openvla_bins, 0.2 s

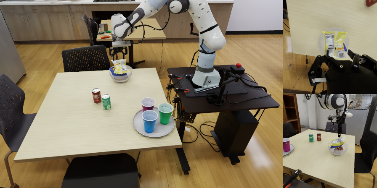R -183 -278 1502, -3 80 59, -95 17 -27, 78. Camera 859, 0 -80 -60

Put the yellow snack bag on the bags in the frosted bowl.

128 112 116 128 128 128 229
